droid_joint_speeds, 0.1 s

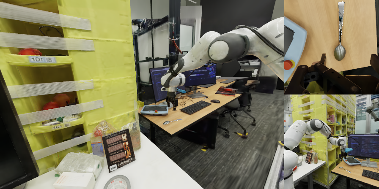R joints 4 40 -19 -91 17 128 -96, 680 -142 101, 0 0 -100, -96 27 0, 86. Camera 112 555 490, 79 -55 -27, -58 -81 -6

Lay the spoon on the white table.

[-0.11, 0.35, 0.11, 0.09, 0.08, 0.26, -0.10, 0.16]
